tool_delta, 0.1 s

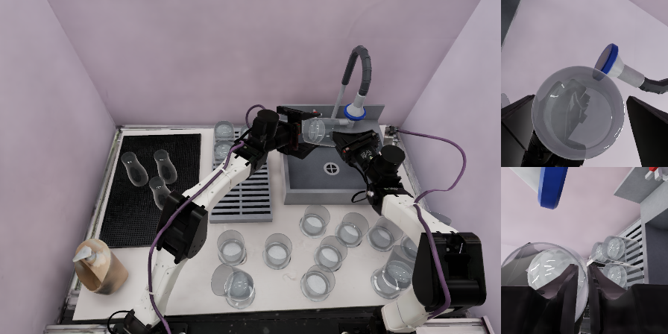R 257 674 582, -34 3 94, 32 94 8, 8. L 194 661 597, 79 23 57, -8 -88 46, 85. Camera 934, 1 82 57, 100 -1 0

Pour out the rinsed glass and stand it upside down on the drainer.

R500500500500500500492 L501498502500500500499
